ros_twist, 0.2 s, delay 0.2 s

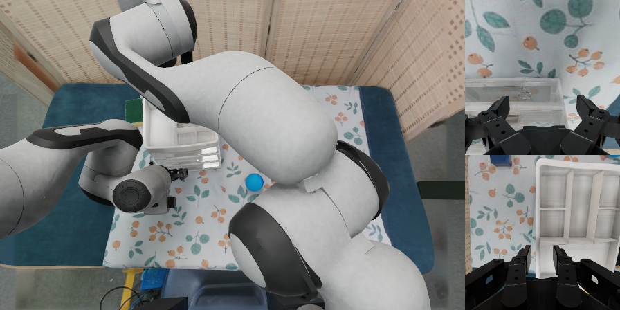R 655 110 289, -1 2 -100, -100 -5 1, 29. L 480 162 87, 47 2 -88, -4 100 0, 85. Camera 189 -43 860, 40 -2 -91, -6 -100 -1

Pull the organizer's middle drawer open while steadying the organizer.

right_twist: {linear: {x: 0.000, y: 0.000, z: 0.000}, angular: {x: 0.00, y: 0.00, z: 0.00}}
right_gripper: {position: 0.029}
left_twist: {linear: {x: -0.002, y: 0.000, z: 0.000}, angular: {x: 0.00, y: 0.00, z: 0.00}}
left_gripper: {position: 0.085}
